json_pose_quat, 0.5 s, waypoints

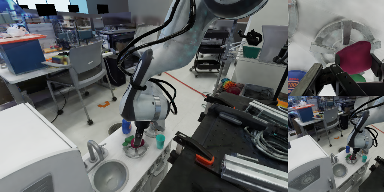R 600 47 62, 12 16 -98, -54 84 7, 52. Camera 239 421 642, 56 -65 -52, -76 -65 0
{"arm": {"position": [0.600, 0.047, 0.062], "rotation": [0.081, -0.276, 0.956, 0.060], "gripper": 0.052}}

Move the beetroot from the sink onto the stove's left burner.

{"arm": {"position": [0.608, 0.043, 0.051], "rotation": [0.077, -0.277, 0.956, 0.063], "gripper": 0.011}}
